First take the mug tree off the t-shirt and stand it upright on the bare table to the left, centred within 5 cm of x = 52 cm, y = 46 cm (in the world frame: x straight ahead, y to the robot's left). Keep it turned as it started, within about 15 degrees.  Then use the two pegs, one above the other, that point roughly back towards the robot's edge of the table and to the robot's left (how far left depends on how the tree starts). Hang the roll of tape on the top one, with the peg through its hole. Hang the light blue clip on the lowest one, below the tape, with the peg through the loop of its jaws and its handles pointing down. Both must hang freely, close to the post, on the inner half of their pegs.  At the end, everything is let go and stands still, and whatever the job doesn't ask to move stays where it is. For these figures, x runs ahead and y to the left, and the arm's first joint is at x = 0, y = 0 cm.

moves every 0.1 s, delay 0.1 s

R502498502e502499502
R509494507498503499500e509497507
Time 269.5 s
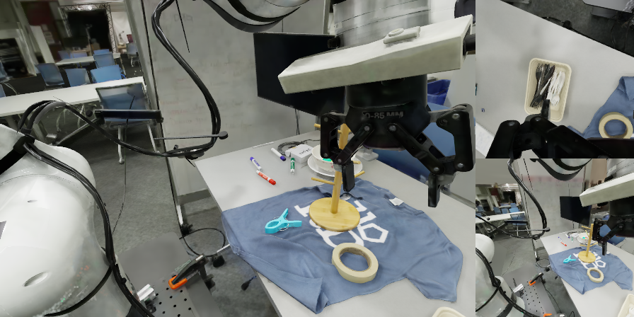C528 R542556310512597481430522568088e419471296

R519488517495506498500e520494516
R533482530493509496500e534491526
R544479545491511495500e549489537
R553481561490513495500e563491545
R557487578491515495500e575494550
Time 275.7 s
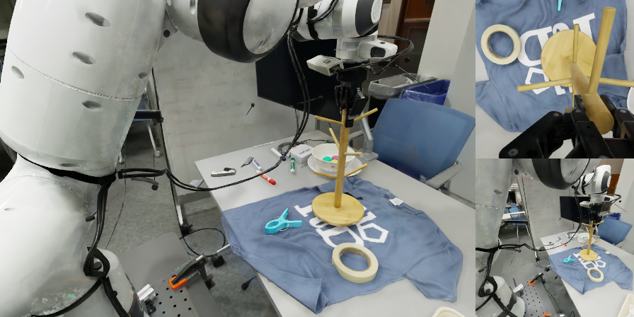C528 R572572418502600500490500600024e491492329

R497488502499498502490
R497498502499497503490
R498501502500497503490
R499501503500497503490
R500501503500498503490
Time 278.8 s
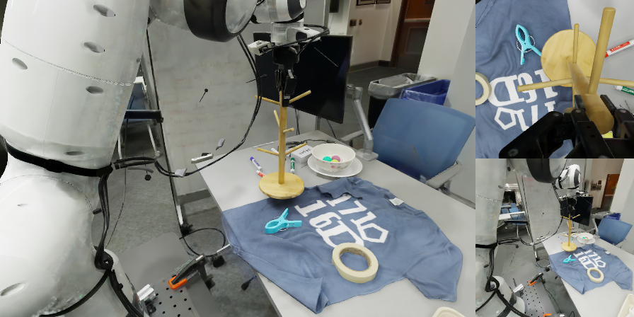C528 R531565446497600499486501599024e482488338

R464501518501503497490
R470502515501503497490
R469502516501504497490
R468502517501504497490
R465502519501504498490
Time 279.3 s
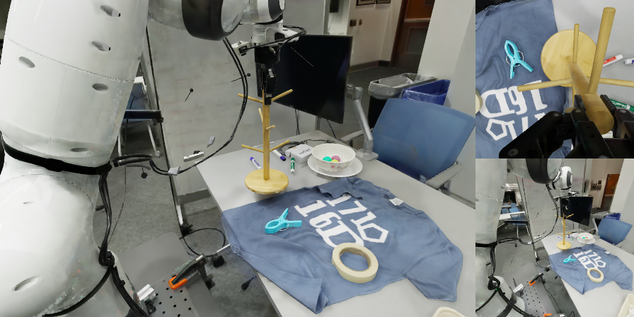C528 R518565453497600499486501599024e479488341

R471502516501503498490
R470502518501503498490
R469502520501503498490
R466502523501503498490
R473502521501503498490
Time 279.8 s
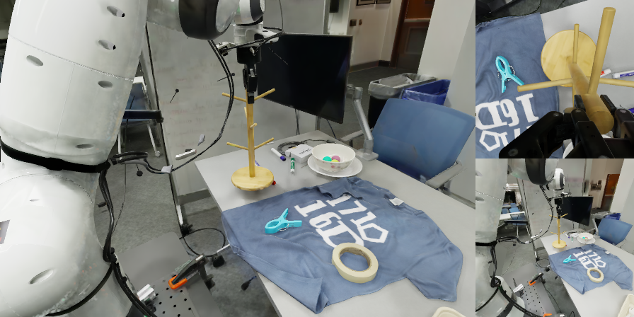C528 R504564460497600499487501599024e476488345

R473505523501503498490
R473508524501503498490
R471511525501503498490
R480510520500503498490
R490518514500503498490
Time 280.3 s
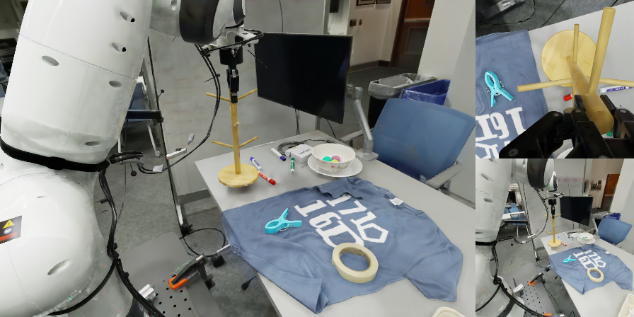C528 R491566468497600499487500599024e473490350

R500524509500503498490
R506528505501503498490
R507528505501503498490
R506525505502503497490
R504521504502503497490
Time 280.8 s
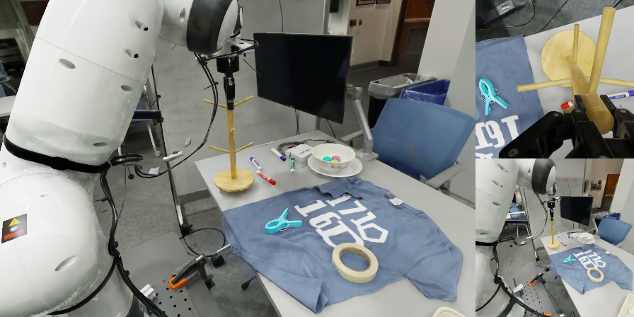C528 R488573470496600498487502599024e475493353

R503517503502503497490
R502515502502503496490
R503515502502502496490
R503514501502502496490
R503514501502502496490
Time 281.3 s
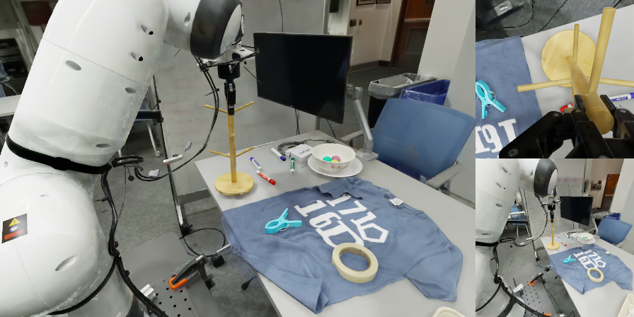C528 R488577471495600498487501599024e476494354

R504513501502502496490
R504511501502503496490
R504509501502503497490
R503507501502502497490
R503506501502502497490
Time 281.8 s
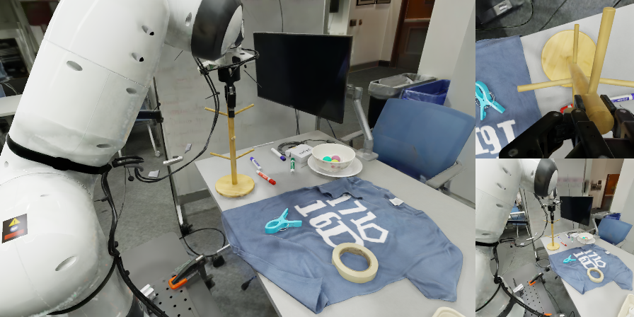C528 R488579471496600498488501599024e476495354

R503506501502502497490
R503506501502502497490
R503505500501502497490
R502503498500501497490
R502502498
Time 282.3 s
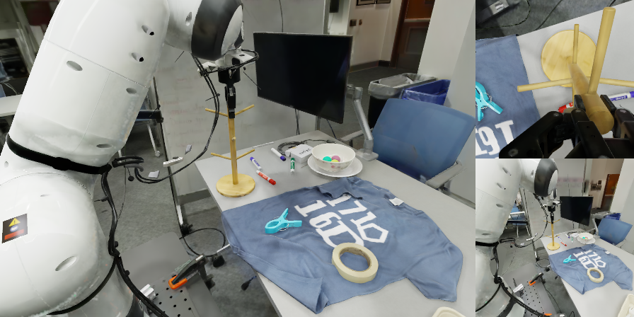C528 R488580472497600500489500599024e476495354

R503502497
R503502497
R502501497
R502501497
R501501498
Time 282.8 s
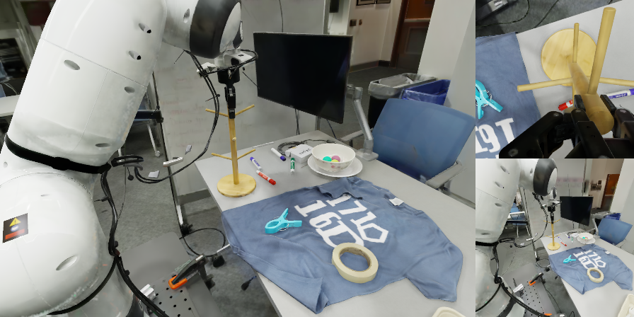C528 R489580472498600500489500599024e475494354

R501501498
R500501498
R500501498
R500501498
R500501498
R500501498
R500501499
R500501499
hold
R500501499500500500531
R500501499500500500531
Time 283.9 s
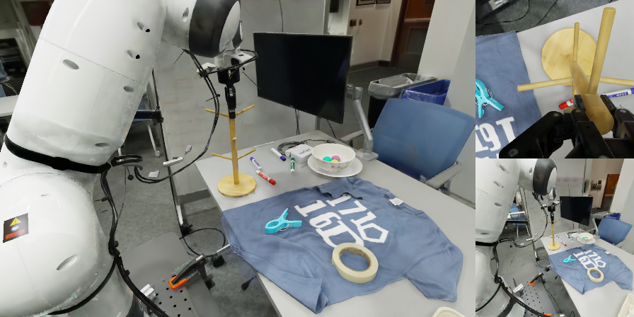C528 R489581471499600500489500599024e475494354

R500501499500500500531
R499499500500500501522
R497496503501500501513
R497495503
R497495503
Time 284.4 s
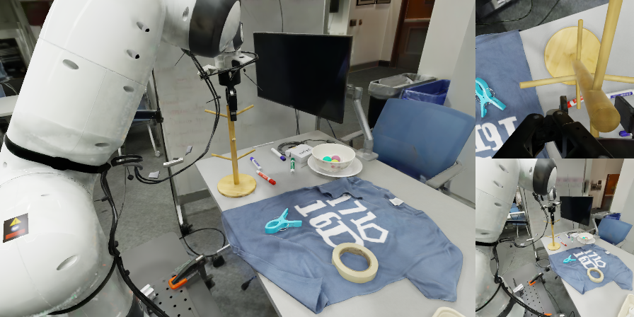C528 R490582470499600499489501599055e475494353

R497496503
R497497503
R498499503
R499499502
hold
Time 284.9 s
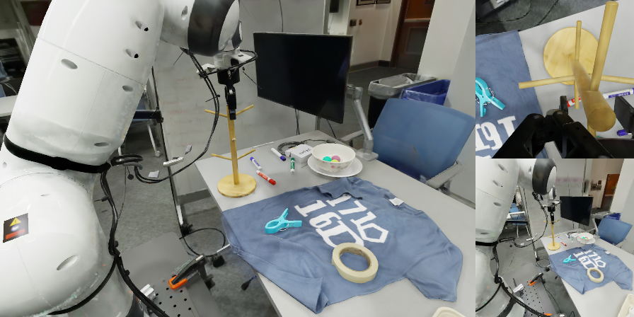C528 R489581471500600499489501599055e475493353

hold
R501478499500501497500
R503457497500500493500
R514452487498500486500
R524455476497500480500
R524469475496500480500
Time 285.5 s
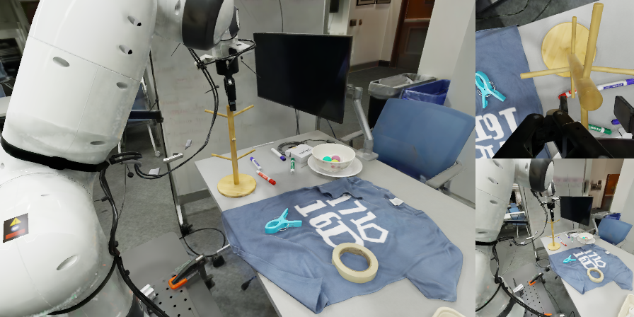C528 R491571471505600501489500599055e473491352

R529488469496500481500
R536503464495500482500
R544511460495499481500
R537510468497499485500
R535514471498499486500
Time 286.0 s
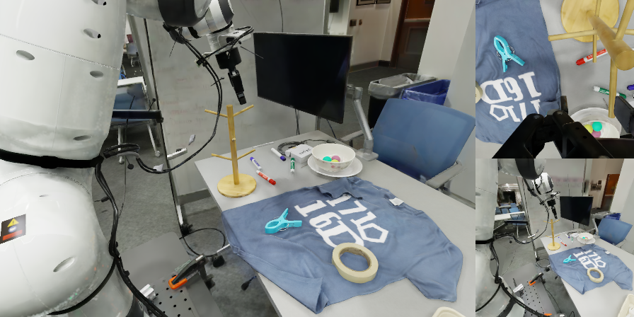C528 R501566462525597497490506599055e467485347

R535517472499499486500
R537522470499498485500
R530519475499498487500
R529522475499498488500
R529524476499497488500
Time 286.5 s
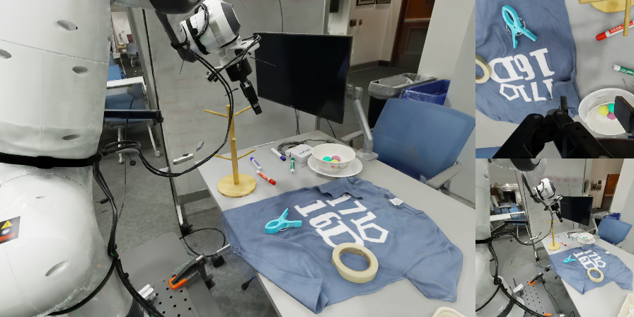C528 R513573454537593495491509599055e467482343

R531529475499497488500
R525524479500497490500
R523526478500497491500
R522527477501497491500
R524531475501496490500
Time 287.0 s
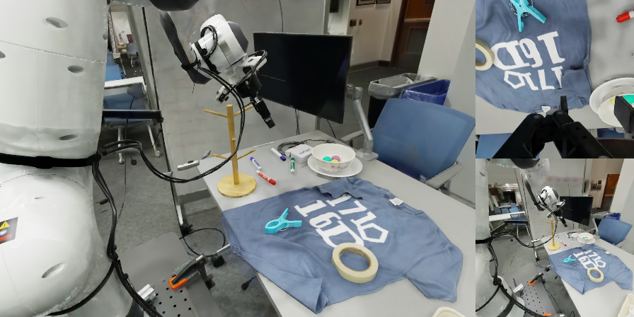C528 R523583447547588494491511599055e468482341

R519526478501497492500
R518526475501496493500
R517526474502496493500
R519529471502496493500
R515524474501496494500
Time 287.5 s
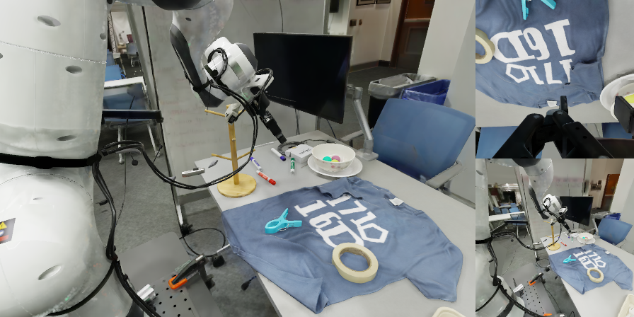C528 R531594439554584496491510599055e470482340

R514523472501496495500
R514523470502495496500
R515525466502495496500
R512520470502495497500
R511520468502496497500
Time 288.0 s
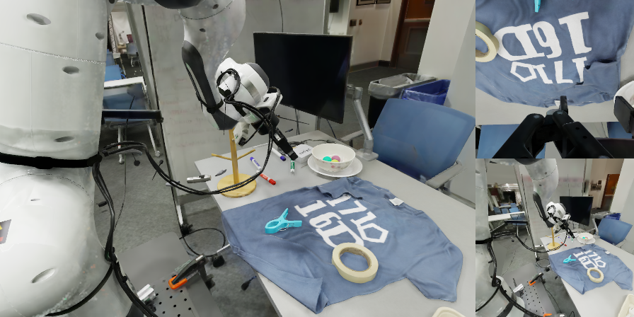C528 R538604429558581498490509599055e472482338

R511519467502495497500
R512521464502495497500
R508517469502495498500
R508517468502496498500
R509517467502495498500
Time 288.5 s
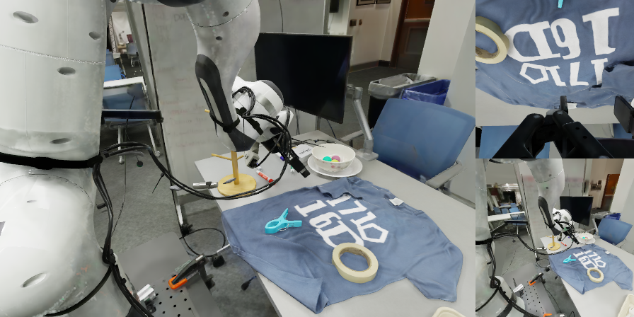C528 R545612418561579501488507599055e475483335

R511520463502495498500
R507517468502495499500
R507518467502496500500
R508520467502495501500
R509522465502495501500
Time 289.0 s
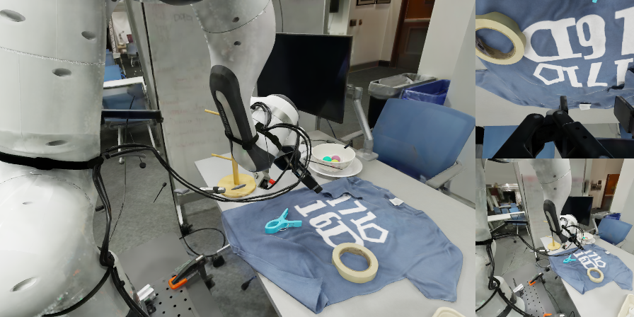C528 R551617405563577504486505599055e477483332

R506520471501496501500
R507523470502496502500
R507525470502495502500
R509527468502495502500
R506526471501496502500
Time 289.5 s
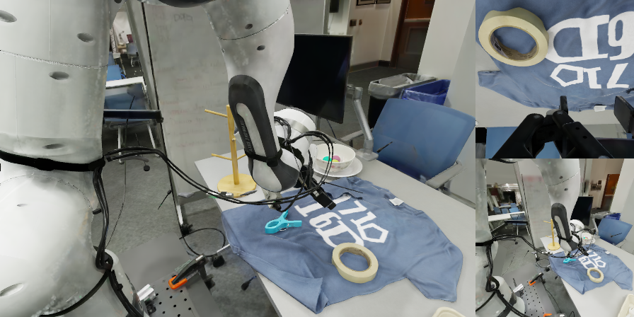C528 R557623393565576507484504599055e481484328

R504526476502496503500
R502524483502495503500
R502522487502495503500
R502521489501496503500
R502519492501496503500
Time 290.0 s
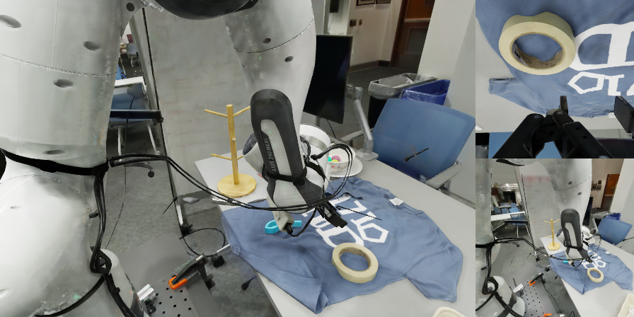C528 R561629383565576509483502599055e486487325

R501517495501496503500
R501515497502496502500
R500514497501496502500
R500514497501496502500
R500514497501496503500
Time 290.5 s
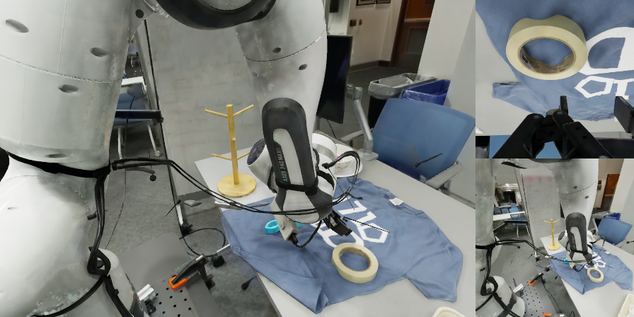C528 R563632380565575510483501598055e488488323

R500513498501496503500
R498511500501496503500
R497510502501496503500
R495508503501496503500
R495508504501496502500
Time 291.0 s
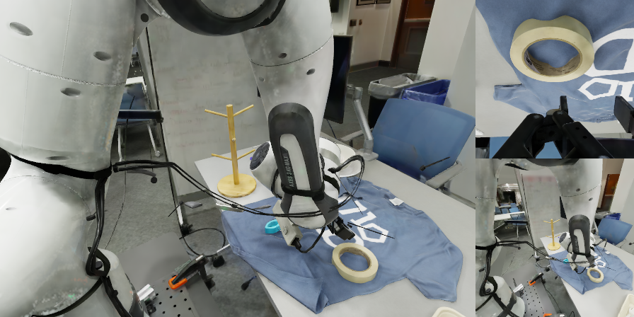C528 R564634378565575511482501598055e490490323

R495508504500496502500
R496507503500497502500
R498505502
R499503501
R500501500
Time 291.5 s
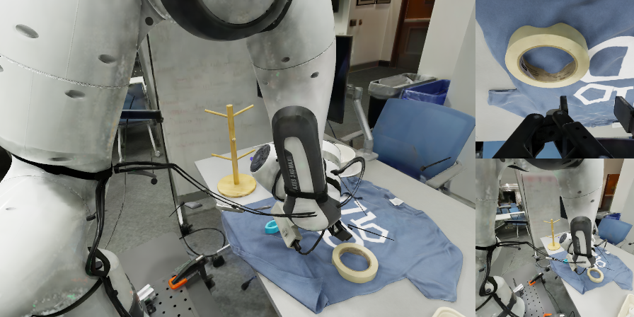C528 R563636379563577513479500598055e491491323

R500499499
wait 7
R504513499500500500495
R509527499500500500495
R509530499
R512538500
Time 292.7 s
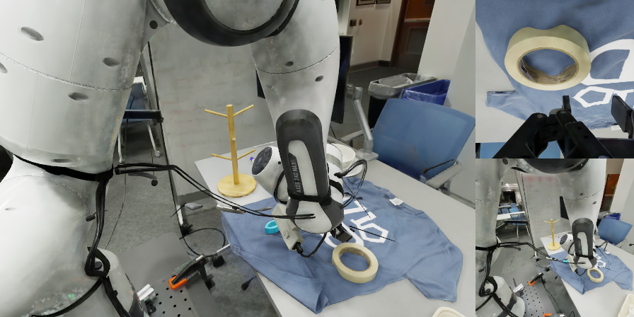C528 R563638379562577514478500597049e493492322

R513542502
R513539504
R511535505
R509527504
R508520504
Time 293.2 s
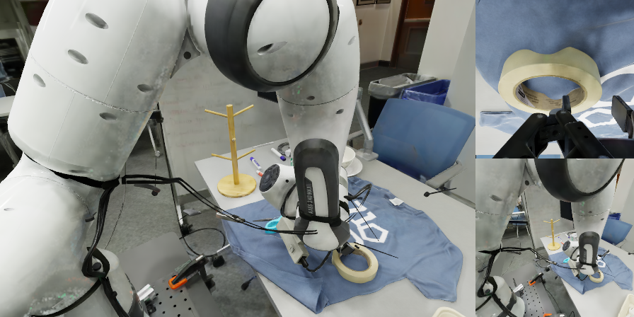C528 R566649378561578514477501597049e501501322

R507512503501502498500
R506507502501502498500
R504505502501502498500
R503504501501502498500
R503504501501502498460
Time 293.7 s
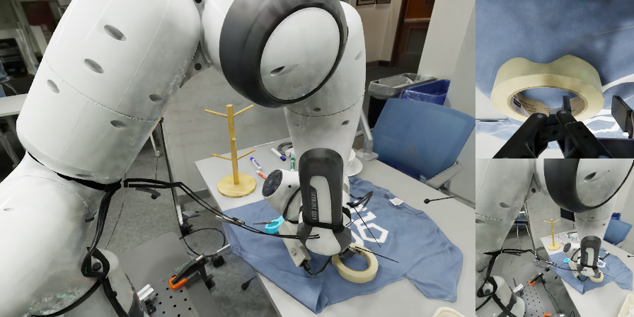C528 R567652379561578514477500597049e503504322

R503504501501502498460
R502504501500502499460
R501504502500502499463
R500502502500501500473e502503498
R499501503500501500477e502502498
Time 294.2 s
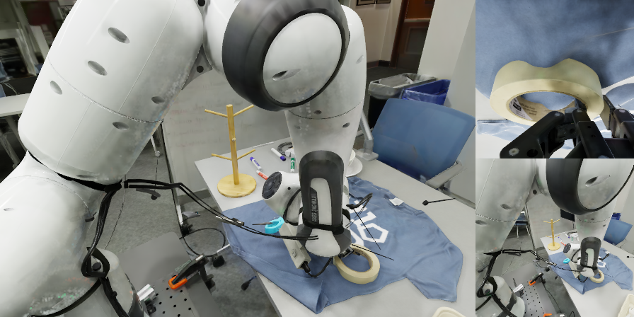C528 R568653379562577514479500598022e503505322

R499501502500500500477
R498501501500500500477
R498501500
R498501499
R498501499
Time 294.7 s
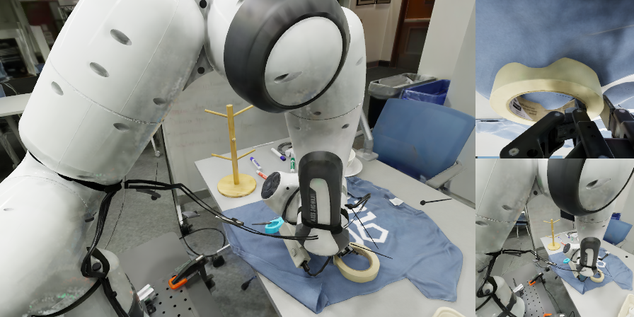C528 R568653380563576514479500598022e504505322

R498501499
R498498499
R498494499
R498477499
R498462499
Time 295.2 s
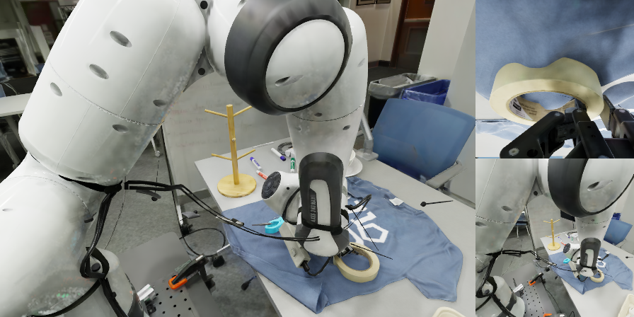C528 R568653380563576514479500598022e504505322

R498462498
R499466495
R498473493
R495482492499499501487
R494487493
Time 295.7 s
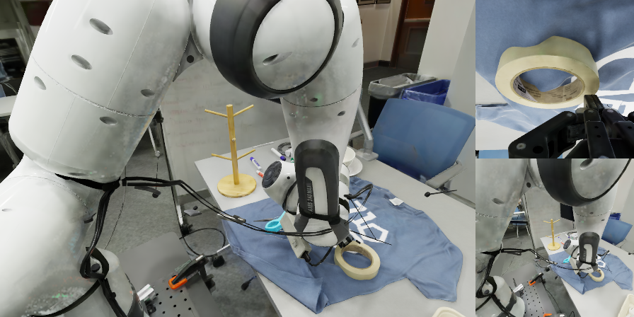C528 R569647381563576514480499598001e501501321

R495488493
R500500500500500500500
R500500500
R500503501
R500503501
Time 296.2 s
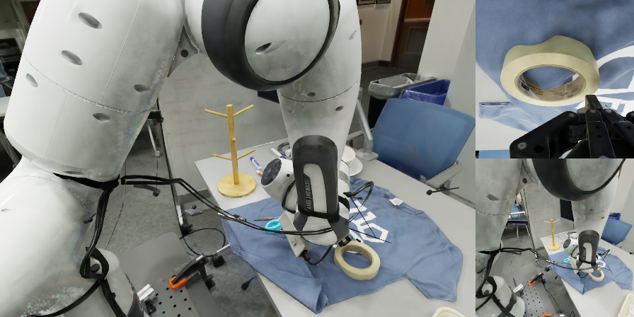C528 R568645380563577514479499598000e500499321

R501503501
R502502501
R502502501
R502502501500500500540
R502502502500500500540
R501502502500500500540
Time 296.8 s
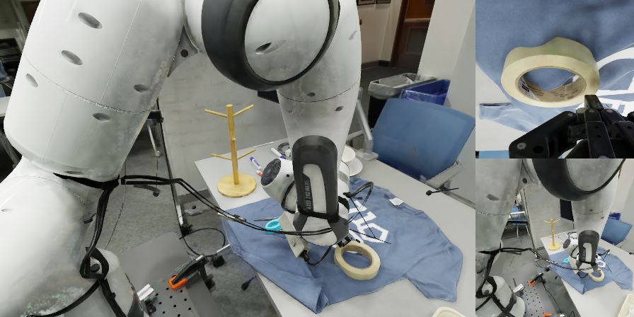C528 R568645380562577514479499598007e500499321

R501502503500500500536
R501502503501500500526
R502501502501500500516
R502501502501500500507
R502501501
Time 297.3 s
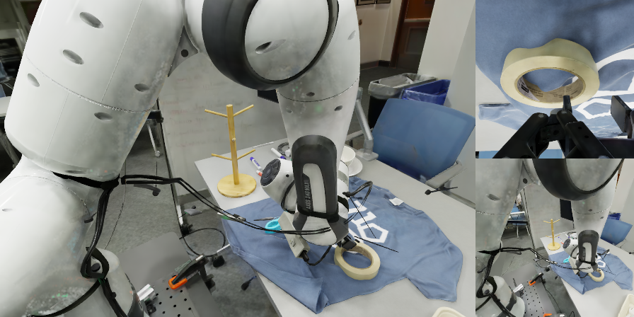C528 R568645380562577514479499598048e500499321

R501502501
R500502501
hold
hold
hold
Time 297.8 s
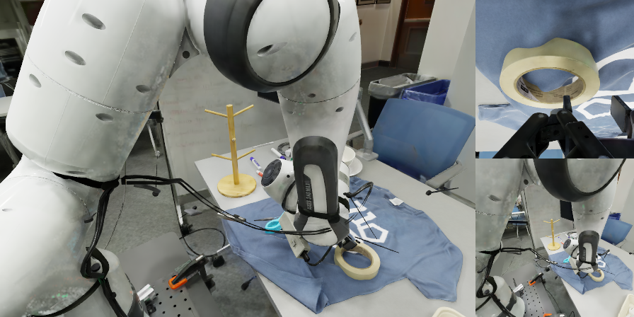C528 R568646380562577514479499598048e500500321

hold
R502509502
R504519503499500500500
R506523503
R506524503
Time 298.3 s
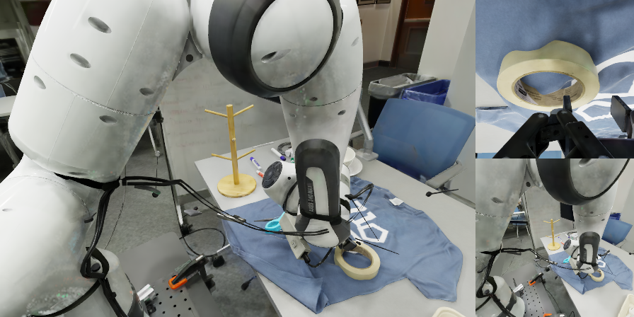C528 R568648381562577514479499598048e501501321

R506519502
R506514501
R506508501
R505503500
R504500500
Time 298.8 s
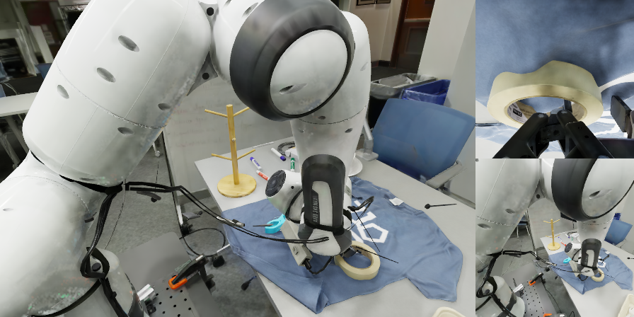C528 R569654381561578514479499598048e505507322

R503499500
R503498500499500498460
R502499500499500498460
R502499500499500498460
R501499499499500499465
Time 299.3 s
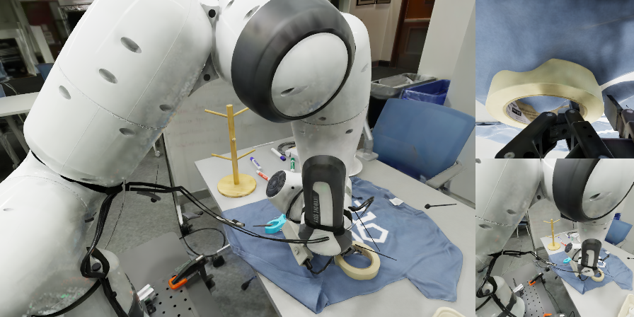C528 R570654382562577514479499598029e505507322

R499500499499500500475
R499500499500500500477
R499500499500500500477
R499500499500500500477
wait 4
R499496499
R499492499
R499476499
R499460499
R499461499
R497466499
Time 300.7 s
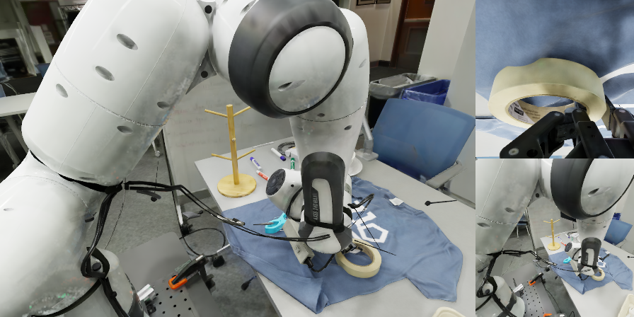C528 R571651382563576514479499598022e504506322

R494477498
R493486498
R493491499
R494492499
R496491499
